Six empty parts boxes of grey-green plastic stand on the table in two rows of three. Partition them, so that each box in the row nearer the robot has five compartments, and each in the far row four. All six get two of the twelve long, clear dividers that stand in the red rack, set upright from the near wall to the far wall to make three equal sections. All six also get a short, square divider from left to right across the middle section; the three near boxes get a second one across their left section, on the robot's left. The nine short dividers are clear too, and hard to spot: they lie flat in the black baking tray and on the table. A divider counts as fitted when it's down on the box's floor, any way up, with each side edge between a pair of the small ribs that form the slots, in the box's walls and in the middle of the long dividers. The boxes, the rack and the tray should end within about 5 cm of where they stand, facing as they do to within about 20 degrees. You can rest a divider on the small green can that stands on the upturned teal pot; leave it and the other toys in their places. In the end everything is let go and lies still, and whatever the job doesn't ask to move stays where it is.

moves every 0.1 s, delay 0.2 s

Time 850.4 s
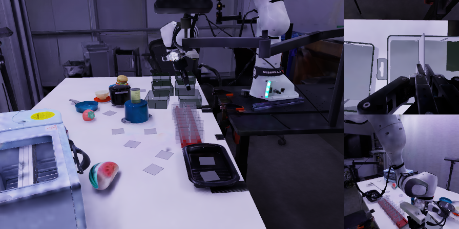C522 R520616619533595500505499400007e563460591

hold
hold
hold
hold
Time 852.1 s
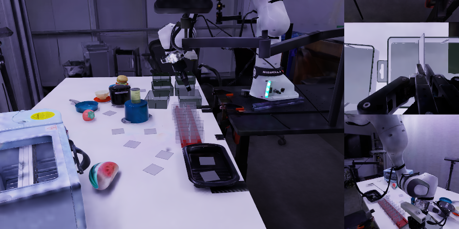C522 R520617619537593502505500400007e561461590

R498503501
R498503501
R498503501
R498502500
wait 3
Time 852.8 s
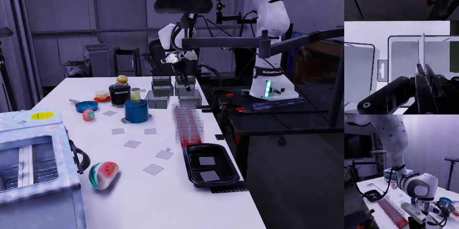C522 R520618619536593502504500400007e561461591

hold
R499502500
R498505501500500501493
R497508501
R498508501
R498509500
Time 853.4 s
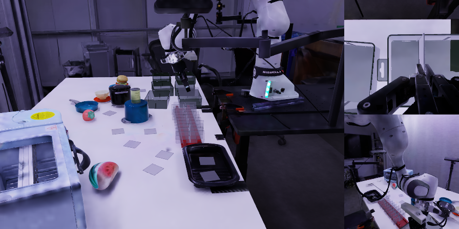C522 R519618619535594502505501400007e560462591

R498509500
R497510499
R498508499
R498508499
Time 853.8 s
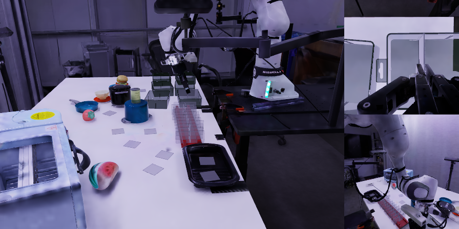C522 R519621619535594503505501400007e558463591

R499509499
R499509499
R499508499
R499505499
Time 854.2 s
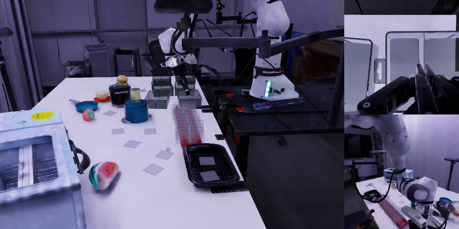C522 R519623619535594503505501400007e557464591

R499503499
R500500500500500500493
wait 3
R500500500500500500515
R500500500500500500515
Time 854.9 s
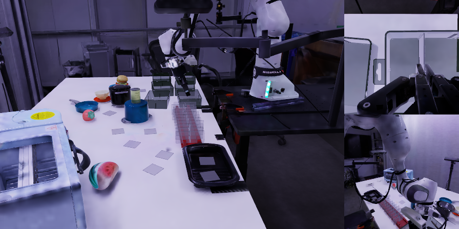C522 R519624619535594503505501400007e556465591

R500500500500500500515
R500500500500500500506
hold
hold
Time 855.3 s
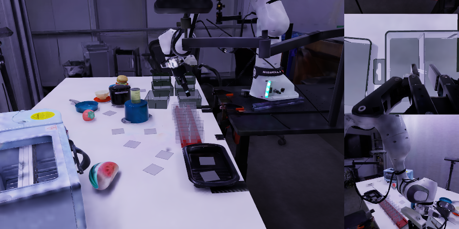C522 R519624619535594503505501400022e556465591

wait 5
R500493500
R500487500
R500478500
R501469500
R501462489
R502459478
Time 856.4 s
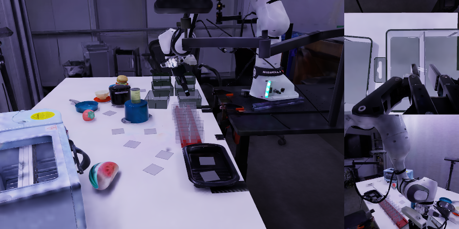C522 R518623620534594503505502400022e557464591

R501466458
R502475443
R502484430499501498500
R502489424499501497500
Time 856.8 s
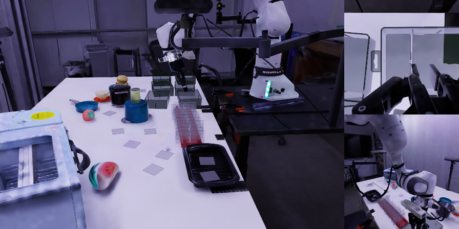C522 R516615614534594503506501400022e561461588

R501490428499501497500
R501490434500501497500
R500490444500501497500
R499490452500502497500
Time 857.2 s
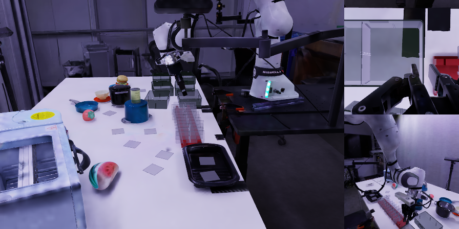C522 R513615592534594503506500400022e563460582

R499494462
R499498470
R501500482
R502500491
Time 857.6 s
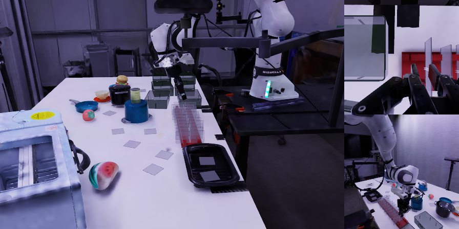C522 R512614577535594502506500400022e562460578

R503499497
R502498499
R502497499
R502497499
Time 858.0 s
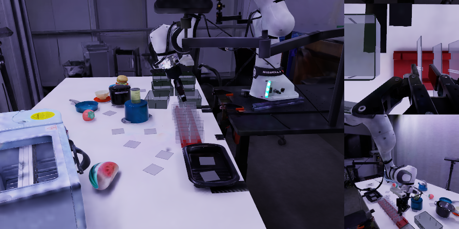C522 R512615574535594502506500400022e562460577

R501498499
hold
hold
hold
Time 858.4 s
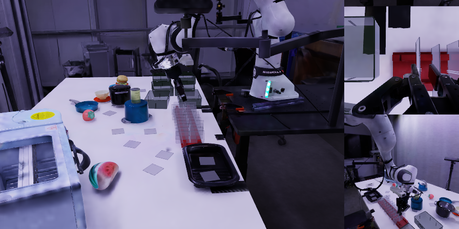C522 R512614573537593502505500400022e562460577

hold
hold
hold
hold
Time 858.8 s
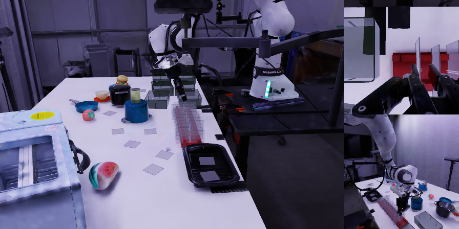C522 R512614573537593502504500400022e562460577

R499503501500499501500
R498505501
R496507502500499502500
R496509502
R496511502
R497512502
R498512501
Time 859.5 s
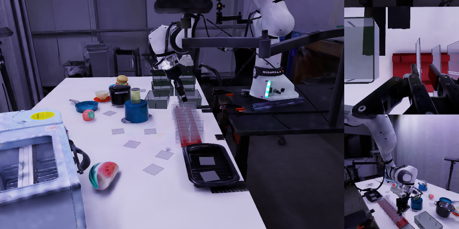C522 R513615573537593502504500400022e561461577

R498513501
R498512501
R498512501500499502500
R498512501
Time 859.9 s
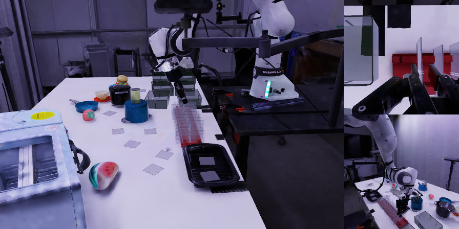C522 R513618573537593502504500400022e559462577

R498511501
R497509501
R497506501
R496504501
